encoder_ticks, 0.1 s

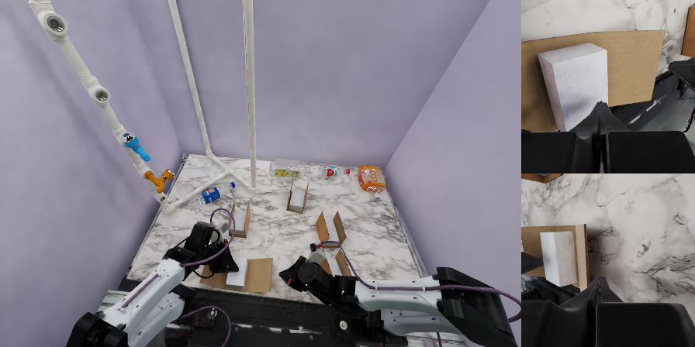R joints 73 71 20 12 25 78, 133 -16 64, 61 53 -59, -4 -72 -69, 0. L joints -17 47 18 -26 31 -33, 139 155 67, 31 -63 -71, -2 -75 66, 0. Camera -130 58 851, 68 4 -73, 7 -100 2
2873,2857,2272,2179,2337,2932,0,1859,2585,2254,1748,2406,1674,0

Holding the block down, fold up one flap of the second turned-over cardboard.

2874,2853,2277,2186,2331,2934,0,1859,2585,2254,1749,2407,1674,0
